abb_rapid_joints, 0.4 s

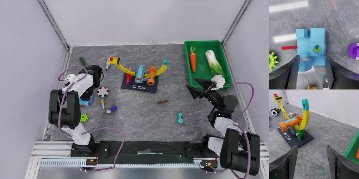R joints -14 65 11 68 -53 12, 295 -235 202, 76 64 14, 65 -76 0, 55. L joints -6 97 63 -55 -46 -88, 298 365 72, 8 71 -70, 99 -14 -2, 48. Camera -149 24 948, 48 4 -88, 1 -100 -4
T_ROB_R: MoveAbsJ [-14.0,64.8,11.0,68.5,-53.3,11.5], vmax, fine, tool0;
T_ROB_R: g_MoveTo 54.9;
T_ROB_L: MoveAbsJ [-5.6,97.2,62.7,-55.0,-46.0,-88.1], vmax, fine, tool0;
T_ROB_L: g_MoveTo 48.0;

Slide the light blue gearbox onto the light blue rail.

T_ROB_R: g_MoveTo 54.8;
T_ROB_L: MoveAbsJ [-3.0,97.8,60.6,-47.6,-45.2,-83.5], vmax, fine, tool0;
T_ROB_L: g_MoveTo 47.9;
